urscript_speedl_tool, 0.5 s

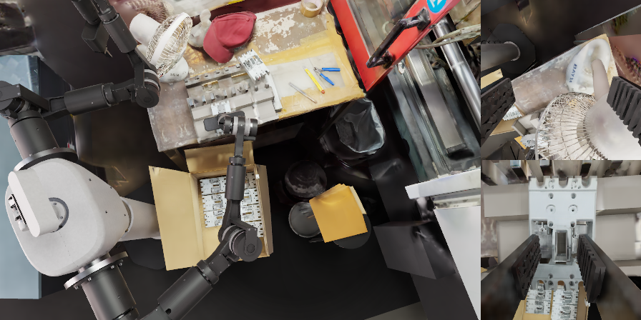R -67 1216 416, -10 92 39, 97 1 22, 33. L -456 1051 636, 0 100 -2, 18 2 98, 80. Camera 1342, 0 98 20, 100 0 0

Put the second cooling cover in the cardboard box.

speedl(in_tool([-0.005, 0.004, 0.010, -0.01, 0.00, 0.00]), a=5) # right
rq_move(154) # right
speedl(in_tool([0.000, 0.000, 0.000, 0.00, 0.00, 0.00]), a=5) # left
rq_move(0) # left
